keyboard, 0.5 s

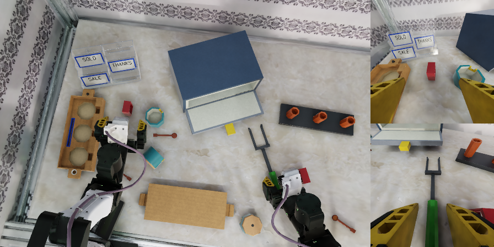R 278 913 56, -22 61 76, 96 0 28, 48. L -189 868 222, 4 37 93, 99 7 -7, 93. Camera 946, 0 97 24, 100 0 0

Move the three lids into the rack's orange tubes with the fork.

R> d3 f11 s9
